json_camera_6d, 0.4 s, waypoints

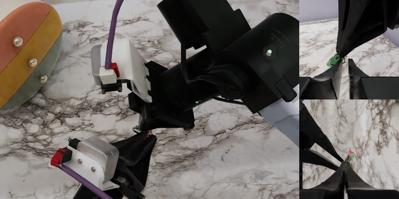R -11 34 516, -72 39 57, -10 -88 46, 2. L -9 61 528, 49 -82 30, 84 35 -42, 12. Camera 754, -2 -38 -92
{"right": {"position": [-0.011, 0.034, 0.516], "rotation": [-0.682, -0.274, -0.678, -0.105, -0.881, 0.462], "gripper": 0.002}, "left": {"position": [-0.009, 0.061, 0.528], "rotation": [-0.238, -0.457, -0.857, 0.836, 0.353, -0.420], "gripper": 0.012}}

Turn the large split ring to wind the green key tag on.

{"right": {"position": [-0.010, 0.035, 0.516], "rotation": [-0.682, -0.276, -0.678, -0.103, -0.881, 0.462], "gripper": 0.000}, "left": {"position": [-0.009, 0.059, 0.531], "rotation": [-0.240, -0.460, -0.855, 0.839, 0.345, -0.421], "gripper": 0.012}}
